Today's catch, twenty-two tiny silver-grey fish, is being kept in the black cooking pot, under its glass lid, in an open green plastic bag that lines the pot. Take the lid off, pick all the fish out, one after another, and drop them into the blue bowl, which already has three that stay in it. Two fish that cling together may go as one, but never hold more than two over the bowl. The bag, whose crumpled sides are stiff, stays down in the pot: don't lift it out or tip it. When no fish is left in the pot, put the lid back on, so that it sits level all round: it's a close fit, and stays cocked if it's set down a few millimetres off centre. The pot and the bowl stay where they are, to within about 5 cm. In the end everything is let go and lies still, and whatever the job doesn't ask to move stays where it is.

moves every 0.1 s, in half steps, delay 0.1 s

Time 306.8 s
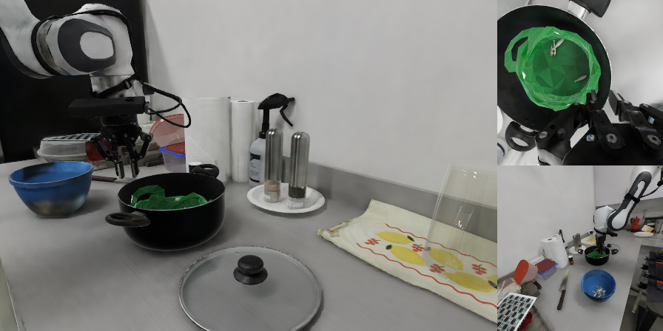C517 R432560417506600499401506490026e384418343

R591512472504504496500
R590526474504504496500
R565526487
R559534490504500496500
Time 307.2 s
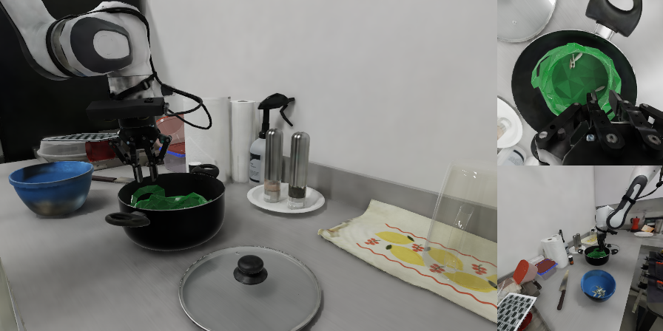C517 R444561411507600499400507494026e387419342

R552536494502500496500
R552536494
R546530497
R542526497502498496500
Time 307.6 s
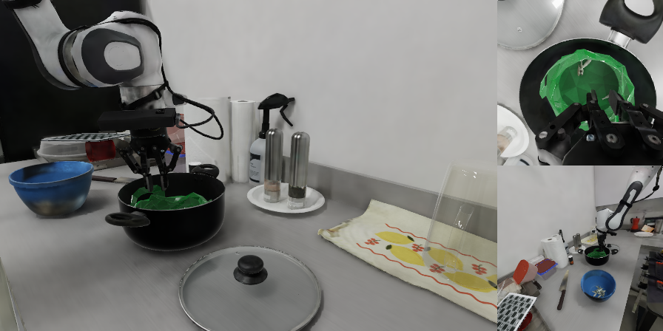C517 R449566409507600499400507496026e391422343

R538524498503498494500
R536520498503498494500
R534520496501498494500
R532518497
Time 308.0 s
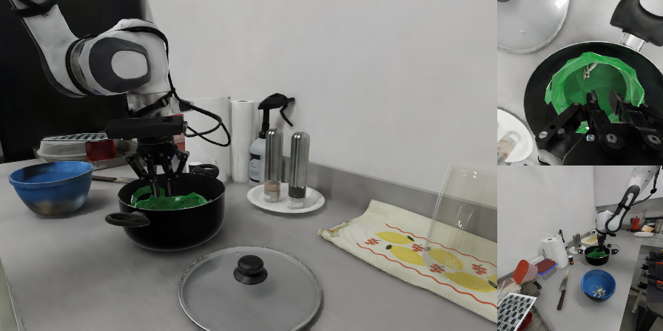C517 R452568408508600500400508497026e394424343

R532516499501498494500
R530516499501498494500
R528516499502496496500
R522512502
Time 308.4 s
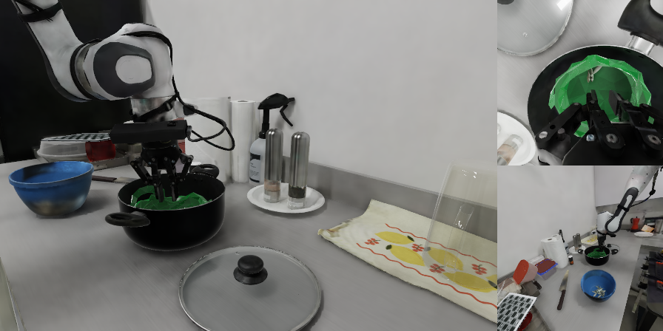C517 R455570407508600499400508498026e395425344

R521508504502496496500
R517506504502496496500
R515504504501496494500
R514504502502496496500
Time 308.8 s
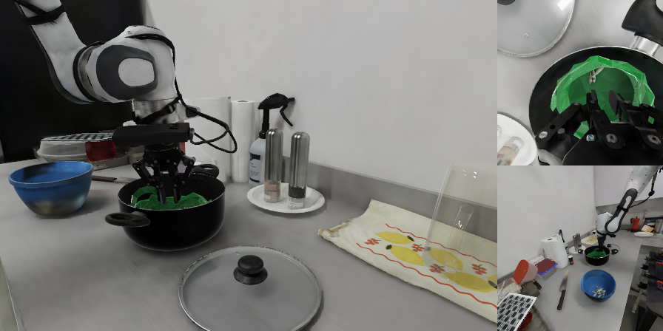C517 R455571407508600499400508498026e396426344

R514504502502496496500
R512504503
R508504501
R504502502
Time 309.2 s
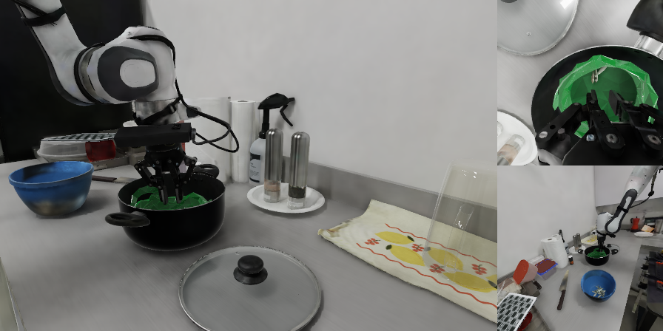C517 R457571408509600500400509497026e397426344

hold
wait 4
R500522500
R502546500
R504566500
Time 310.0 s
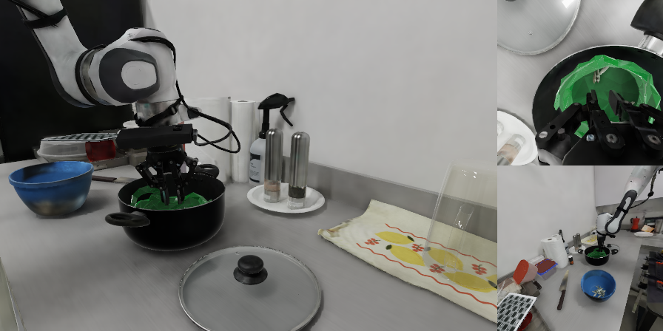C517 R457573408510600500401510496026e398428345

R506578499
R506574503
R509564505
R509554507
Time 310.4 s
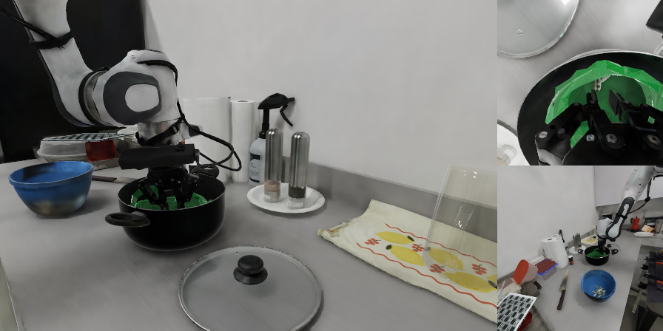C517 R458583407509600500401509495026e402433348

R509548509
R507534507
R505520508
R503510506
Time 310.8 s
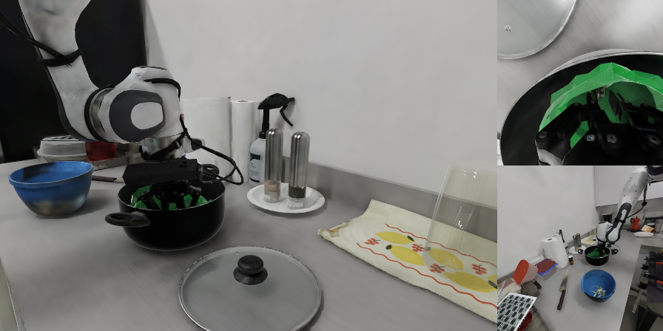C517 R458589407509600500401509494026e404437350

R502502504
R500500504
hold
R498506502
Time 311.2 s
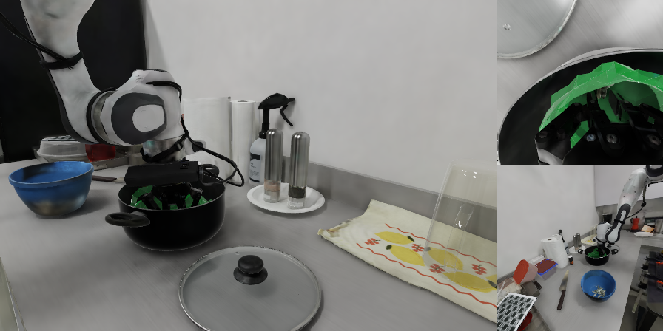C517 R459589407509600500401509495026e405438351

R498508500
R500512500
R500514500
R502514500
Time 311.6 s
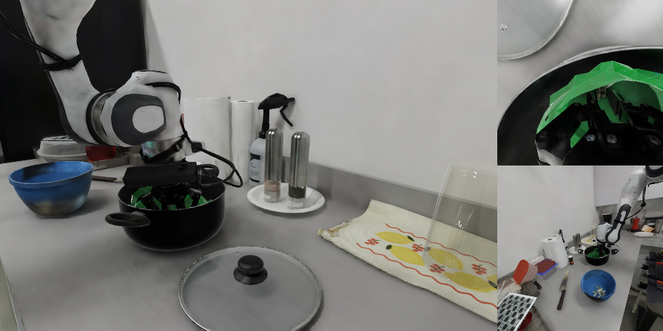C517 R459590408510600500401510497026e405438352

R500514500
R500510500
R500508500
R500508500500500500474
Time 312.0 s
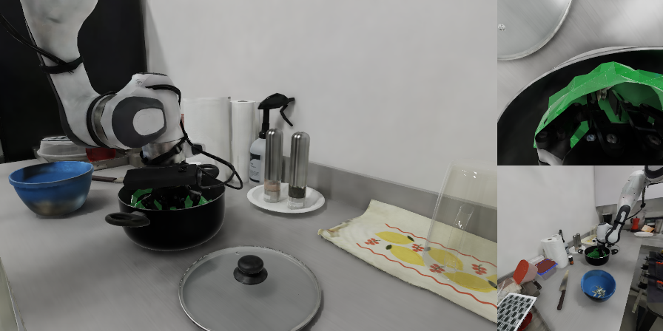C517 R459591408510600500401510497026e405439352

R500508500500500500474
R500508500500500500479
R498502498500500500488
R496502498500500500490
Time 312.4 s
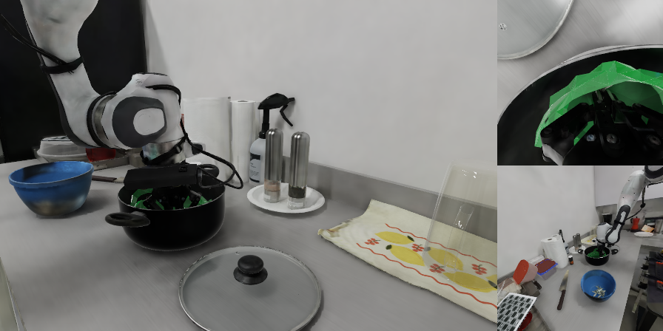C517 R459591408510599500401510497009e405439352

R496502498500500500491
R494496505500500500491
R493490511
R490488521
R489486529
R487480532
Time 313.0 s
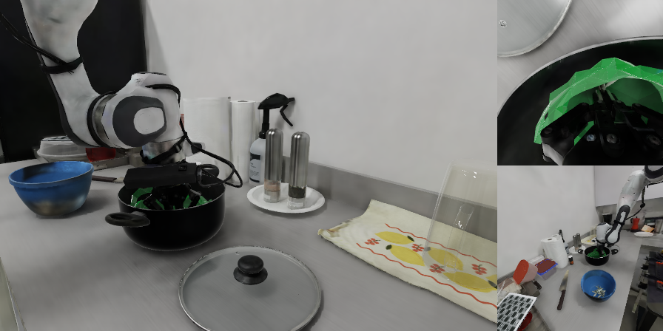C517 R458590410511599501401511496009e404439353

R489476531
R489448525497502506491
R488422519497502508491
R468394516497502512491
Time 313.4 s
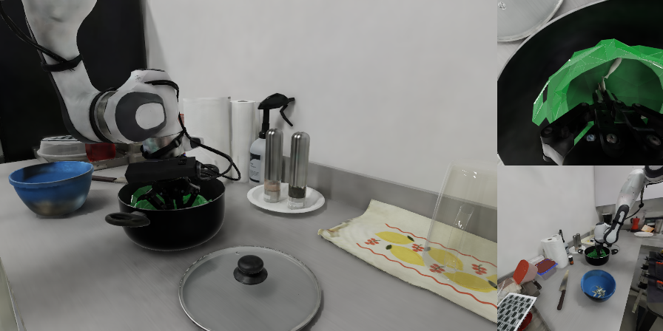C517 R458588415511599501401511496009e403438354

R447374510498500514491
R424368502498498516491
R405368494496498519491
R398380487496496517491
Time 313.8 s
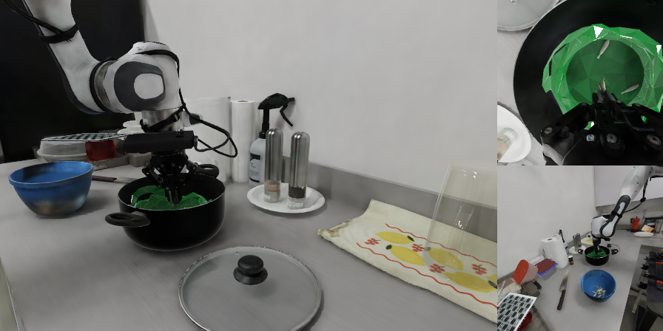C517 R452572421507600501400507498009e397430350

R402392485496496517491
R425424478497496512491
R449450473497496510491
R468472469499496508491
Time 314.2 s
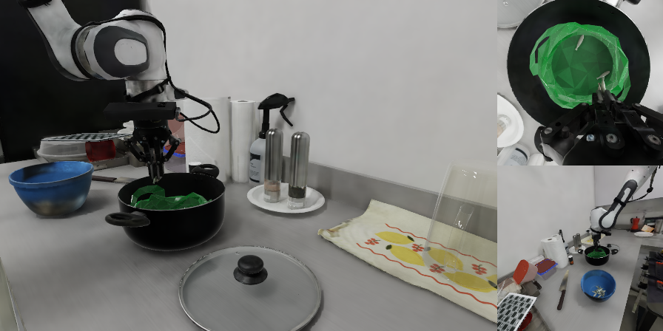C517 R443561422503600501400503498009e391423346

R477484470499496508491
R479488474499496508491
R480486480499496506491
R482484484498496504491
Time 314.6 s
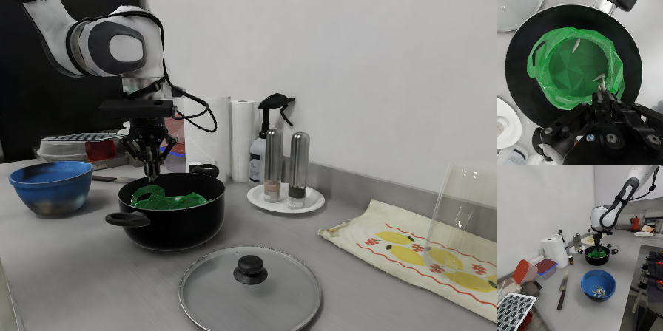C517 R442561420501600500400501498009e390422344

R487484489
R491488493
R498494496
hold
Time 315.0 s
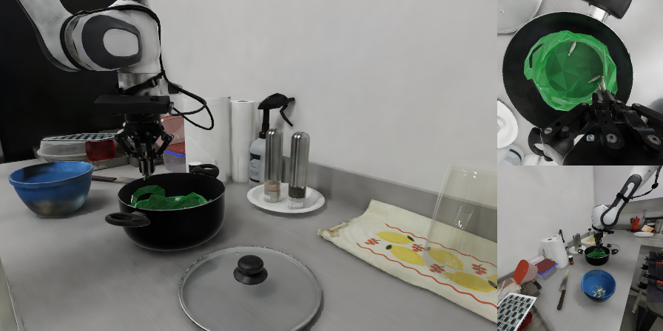C517 R440558419500600500400500496009e388420343

R502504502
R502506504
R502504504
R502504504
R502504504
R502504504
R502504504
R502504504
R479504512
R454504521
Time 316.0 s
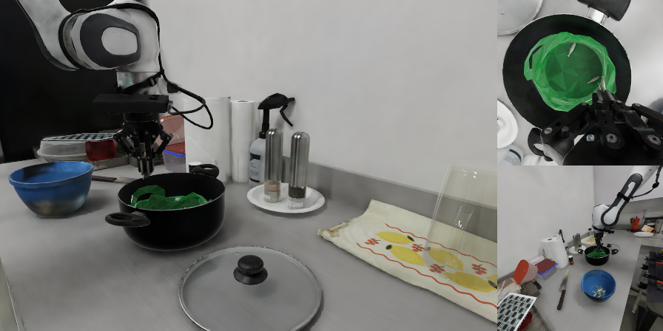C517 R440558418500600499400500496009e388420343

R429502532
R411500536
R403498537
R405494533
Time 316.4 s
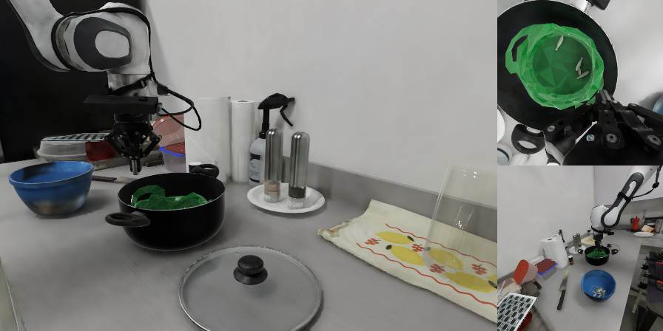C517 R429560423498600499400498495000e386420344

R409492530502502496500
R410488526
R412488526503502494500
R412488526503502494500
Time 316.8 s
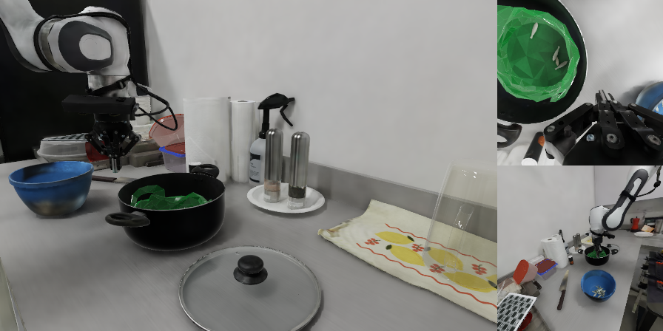C517 R415560429497600499400497494000e382419347

R412488526503502494500
R412488526501502494500
R412488526501502494500
R412488528503502494500
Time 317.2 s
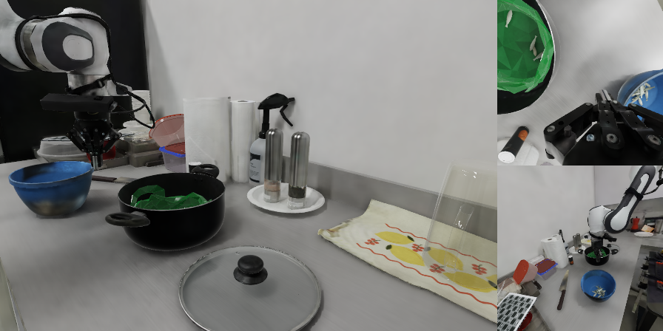C517 R401560433497600499400497494000e378418349

R414490525503502494500
R416490525503502492500
R418498525503502492500
R418506527503502492500
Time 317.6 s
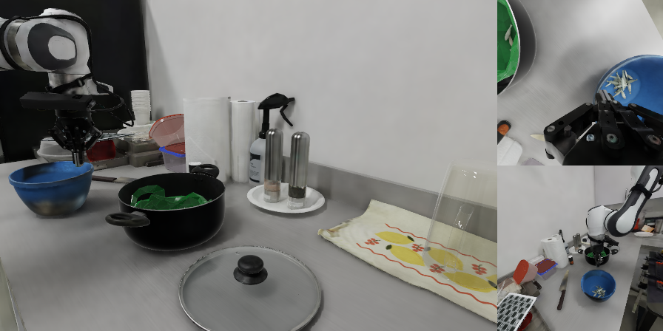C517 R388560438497600498400497494000e375418351

R422524527503502494500
R426542526504502496500
R440564525
R450580524
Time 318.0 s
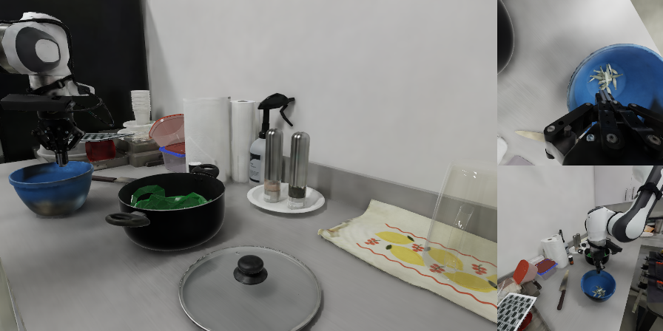C517 R375563441498600499400498493000e373420356

R466590522
R475592525
R486566524
R496538523
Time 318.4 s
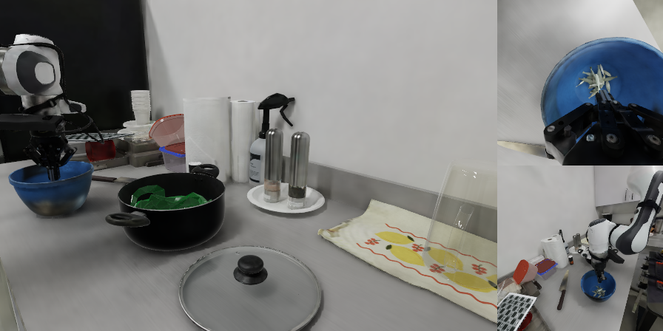C517 R370574441498600498400498493000e374424362

R512490517504500496530
R523452512503500494530
R536426502501500494526
R545410489499498494516
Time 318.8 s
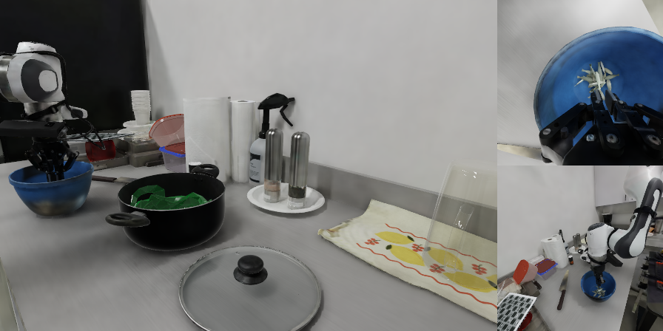C517 R371575443498600499400498494018e375426364

R556408478498498496506
R563414467
R569432454
R573448448
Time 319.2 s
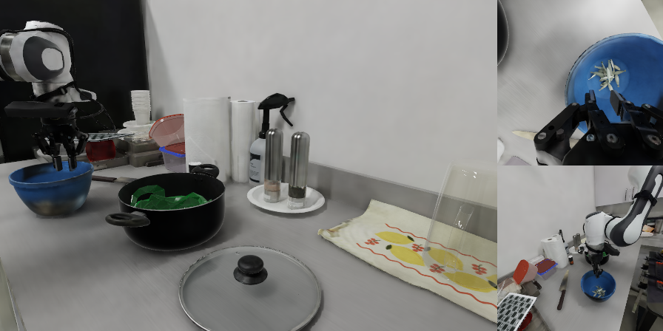C517 R379564443499600499400499494030e374421357

R576466443
R578478443496498498500
R579484445
R579488449
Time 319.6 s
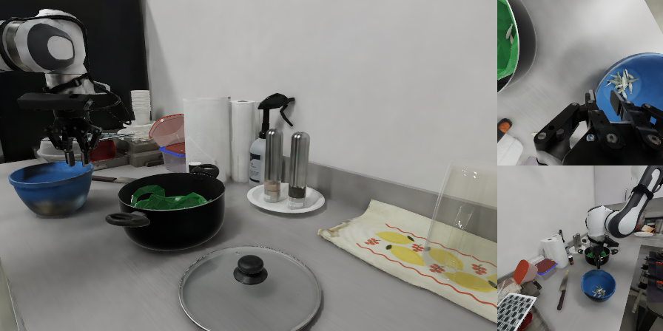C517 R393560436499600498400499494030e376418351

R581488451
R583488449498498498500
R583488449
R583488449496498496500
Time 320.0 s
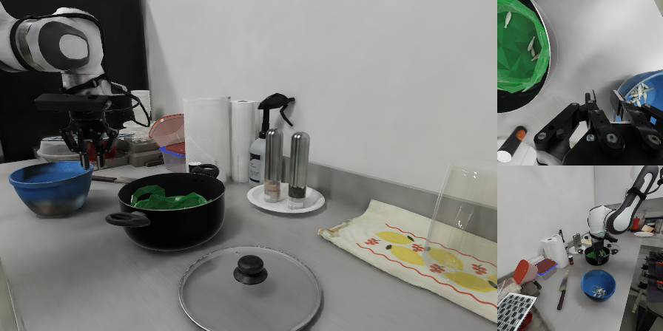C517 R406560430499600497400499493030e379418348

R583488451
R583488453
R586486454
R588486456498496498500
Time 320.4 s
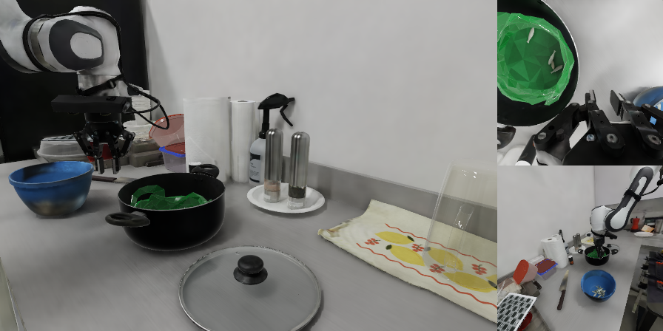C517 R418560423499600496400499493030e382418345

R590486458
R588488460
R588494462496498498500
R587500464
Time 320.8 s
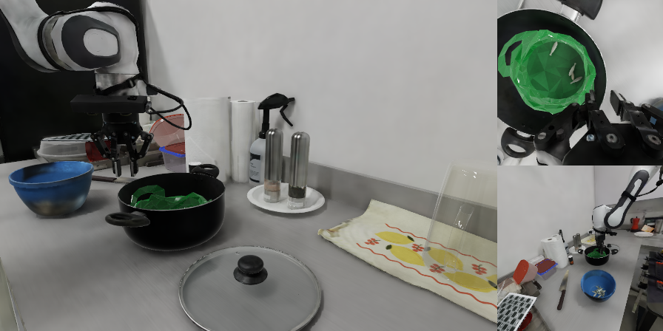C517 R431559417500600496400500492030e385418343

R585514467
R583526469
R562526479
R557532484
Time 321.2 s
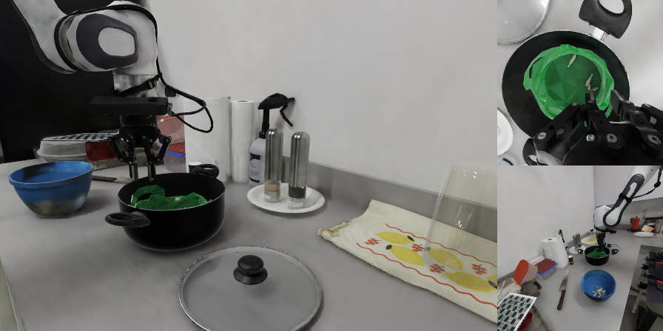C517 R441560412500600495400500493030e388419342

R551534488496496498500
R549534491
R542528493
R540526494
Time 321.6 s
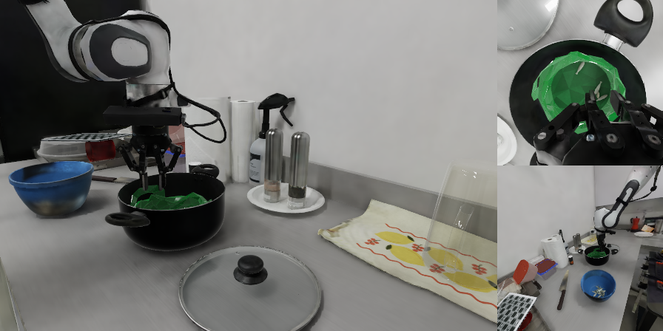C517 R447565409499600494400498492030e392423343

R536522494
R536518494
R534518494
R532516497
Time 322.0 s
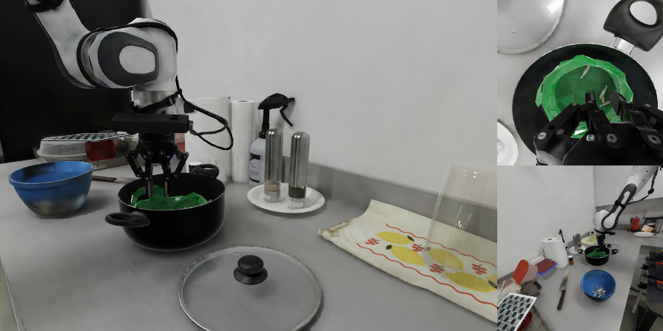C517 R450568407498600493400498492030e395425343

R532516497
R530516497
R528516499
R524512499
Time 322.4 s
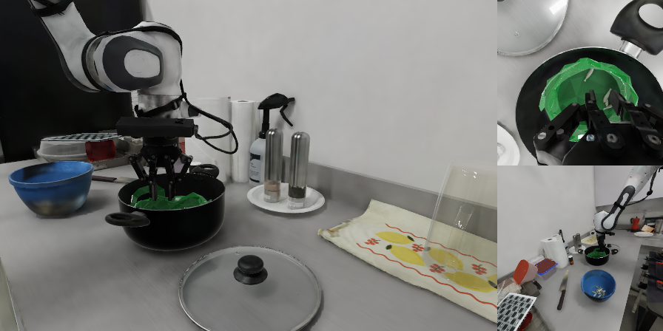C517 R452569406498600493400498492030e396426344

R520508502500496496500
R519506504500496496500
R519504504500496496500
R516504502500496496500
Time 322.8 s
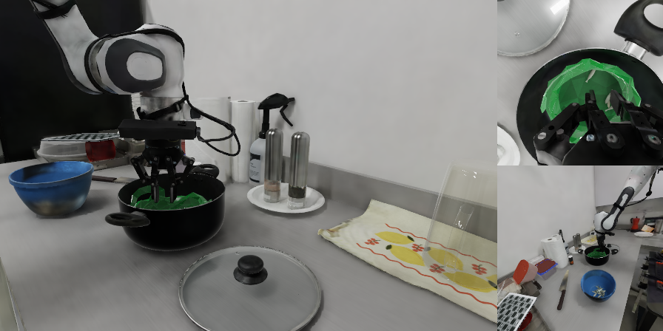C517 R453570407498600493400498492030e397427344

R514504500
R508504501
R504502502
hold
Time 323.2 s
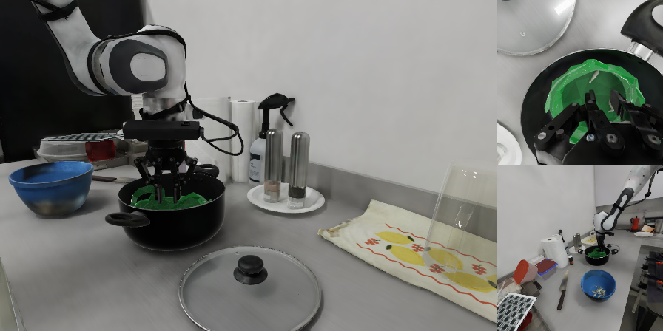C517 R454570407500600492400499491030e398427344

hold
hold
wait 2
R500524500500502498500
R502548500500504498500
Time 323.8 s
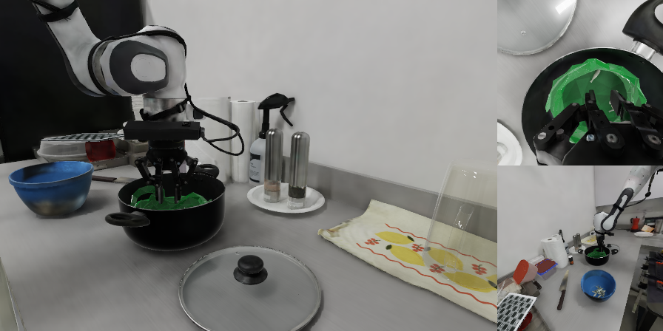C517 R455571407500600493400499490030e399428345

R502570498500506498500
R502582498500508500500
R502576500500508500500
R502564502500508500500
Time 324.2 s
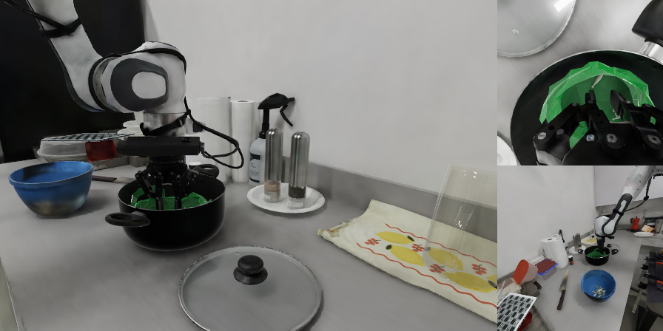C517 R455581406500600493400500491030e401432347

R502554502500506498500
R500546502500506498500
R500532502500506498500
R500518504500506498500
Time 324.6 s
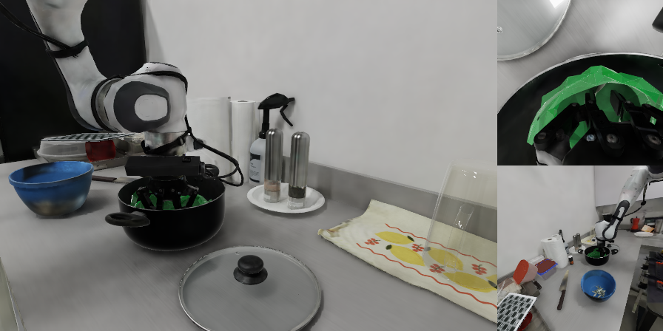C517 R455588405500600493400500491030e404437349

R502508504500506498500
R502502504500506498500
hold
hold
